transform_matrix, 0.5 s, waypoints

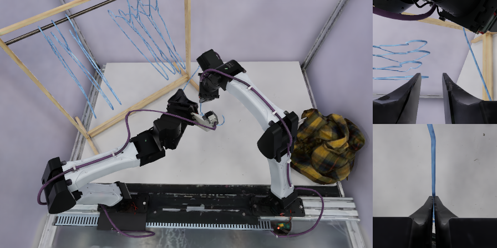R 384 -7 204, 40 27 -88, 7 -96 -27, 3. L 298 62 341, 93 -36 -8, -17 -21 -96, 29. Camera -160 16 962, 49 4 -87, 3 -100 -3
right matrix: 0.914 0.072 0.400 0.384 -0.044 -0.961 0.272 -0.007 0.404 -0.266 -0.875 0.204; gripper: 0.003
left matrix: -0.326 -0.169 0.930 0.298 -0.910 -0.211 -0.357 0.062 0.257 -0.963 -0.085 0.341; gripper: 0.029

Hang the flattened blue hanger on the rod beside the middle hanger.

right matrix: 0.889 0.062 0.453 0.384 -0.085 -0.951 0.297 -0.004 0.449 -0.302 -0.841 0.230; gripper: 0.000
left matrix: -0.428 -0.161 0.889 0.278 -0.888 0.258 -0.380 0.016 -0.169 -0.953 -0.254 0.264; gripper: 0.031
